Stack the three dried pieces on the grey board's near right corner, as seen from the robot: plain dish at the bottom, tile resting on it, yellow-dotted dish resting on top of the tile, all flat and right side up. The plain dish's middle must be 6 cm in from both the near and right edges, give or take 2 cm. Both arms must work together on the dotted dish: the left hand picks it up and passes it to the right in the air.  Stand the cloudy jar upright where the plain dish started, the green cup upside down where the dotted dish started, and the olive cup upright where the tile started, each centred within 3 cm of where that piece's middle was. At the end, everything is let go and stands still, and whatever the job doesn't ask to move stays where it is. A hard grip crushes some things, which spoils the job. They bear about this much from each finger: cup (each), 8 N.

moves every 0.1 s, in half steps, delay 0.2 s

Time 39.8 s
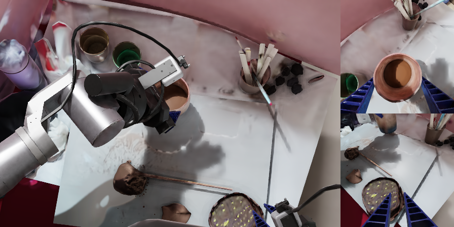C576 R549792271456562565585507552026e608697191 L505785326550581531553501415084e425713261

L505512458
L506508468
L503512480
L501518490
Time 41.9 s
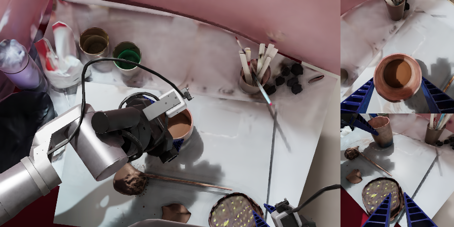C576 R549792271456562565585507552026e608697191 L506793315550581531552500415084e424717254

hold
L496490498
L494482494
L486462493
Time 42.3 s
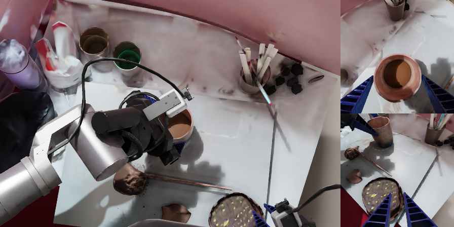C576 R549792271456562565585507552026e608697191 L506793314550581531552500415095e423717253

L479444491
L480446499500492498500
L480456503502486498500
L477476515502478500500
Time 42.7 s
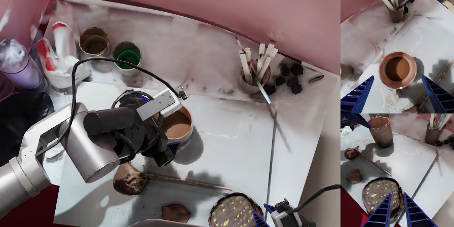C576 R549792271456562565585507552026e608697191 L503784313550581531553500415095e419716252

L478490527502470500500
L482500531502466498500
L482504531502464498500
L478508533502464498500
